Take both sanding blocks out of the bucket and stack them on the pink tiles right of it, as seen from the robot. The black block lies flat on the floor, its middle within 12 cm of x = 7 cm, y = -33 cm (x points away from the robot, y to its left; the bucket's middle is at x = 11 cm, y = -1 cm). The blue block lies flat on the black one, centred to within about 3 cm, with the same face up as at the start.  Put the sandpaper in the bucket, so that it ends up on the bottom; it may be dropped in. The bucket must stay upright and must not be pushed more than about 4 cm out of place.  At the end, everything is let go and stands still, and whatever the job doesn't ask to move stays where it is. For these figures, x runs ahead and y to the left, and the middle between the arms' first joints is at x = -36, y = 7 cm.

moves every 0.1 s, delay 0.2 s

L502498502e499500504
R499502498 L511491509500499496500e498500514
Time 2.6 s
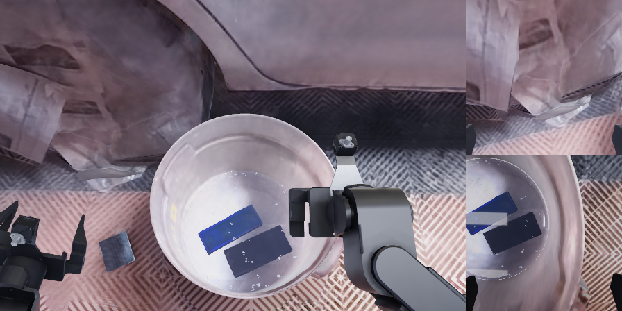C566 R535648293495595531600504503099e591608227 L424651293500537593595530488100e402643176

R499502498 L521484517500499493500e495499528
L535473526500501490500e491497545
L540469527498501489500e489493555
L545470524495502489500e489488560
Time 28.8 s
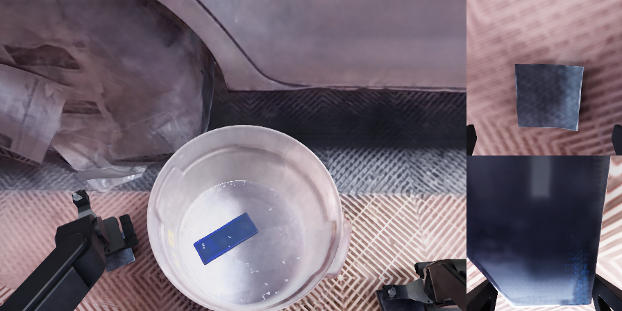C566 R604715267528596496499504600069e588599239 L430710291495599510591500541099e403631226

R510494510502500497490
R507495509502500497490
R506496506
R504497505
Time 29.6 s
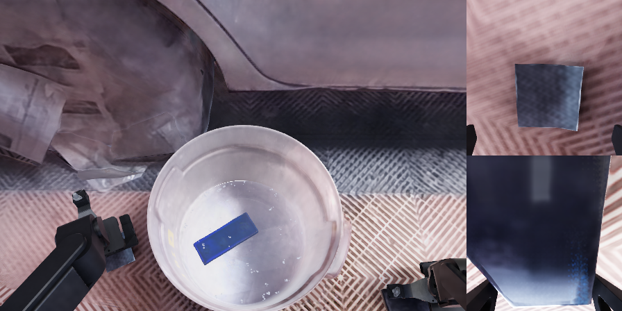C566 R607715267531595496499504600069e587599239 L430710291495599510591500541099e403631226

R500499502
R500499502
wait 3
R500506500
R500513500
R500517498
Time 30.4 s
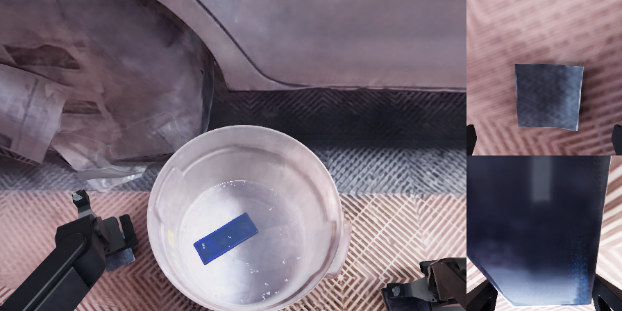C566 R607715268531595496500504600069e587600240 L430710291495599510591500541099e403631226

R502518495
R505516491
R507512492
R506508495
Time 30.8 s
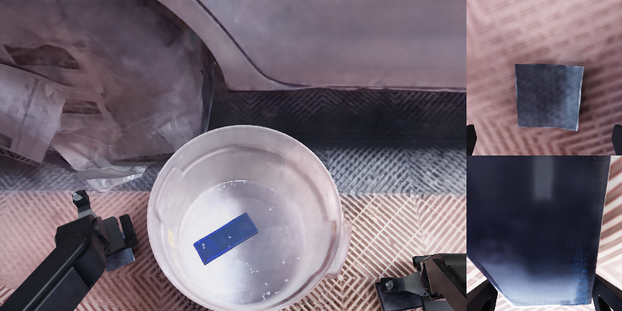C566 R606720270530595498499502600069e581604242 L430710291495599510591500541099e403631226

R505507494
R503506493
R502505493
R502504494499500500532
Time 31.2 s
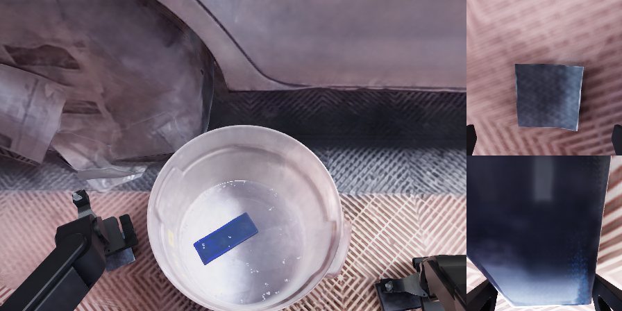C566 R607722270531595498500502600069e576607242 L430710291495599510591500541099e403631226

R502503493499500500532
R502503493499500500525
R501504493499500500506
R501503493
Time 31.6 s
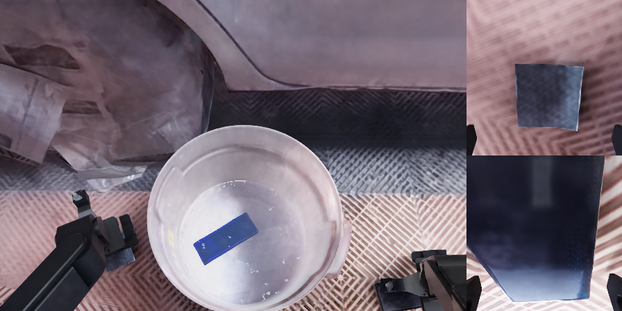C566 R607722271531595498500502600096e576608242 L430710291495599510591500541099e403631226

R501501496
hold
hold
hold
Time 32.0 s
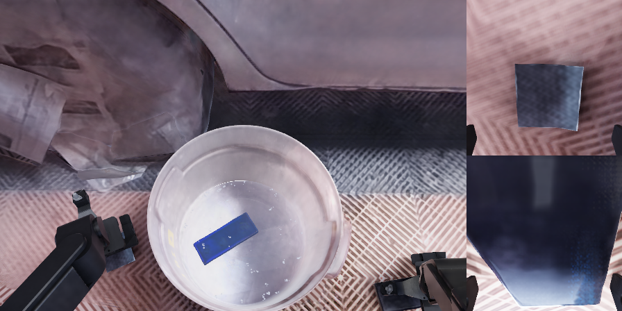C566 R607723269531595497500503600098e576608242 L430710291495599510591500541099e403631226

hold
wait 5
R501497501
R502494502
R504489501
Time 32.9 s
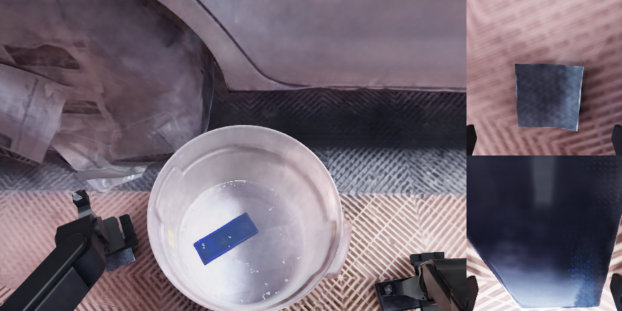C566 R606723269531595497499503600098e577608242 L430710291495599510591500541099e403631226

R509483503
R505467503501500501500
R498457500
R489443500501495507500
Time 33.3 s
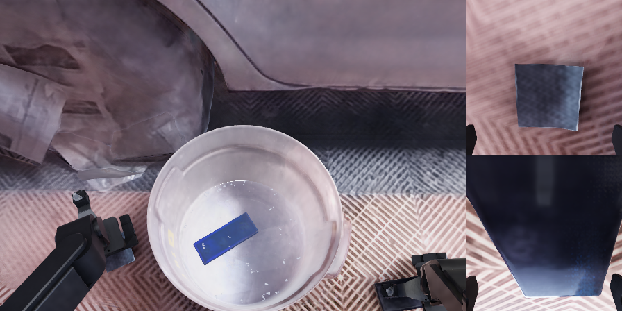C566 R608718268533594497498504600098e584601240 L430710291495599510591500541099e403631226

R482437503501490510500
R479432506502489511500
R481432505502489510500
R483432503501488509500
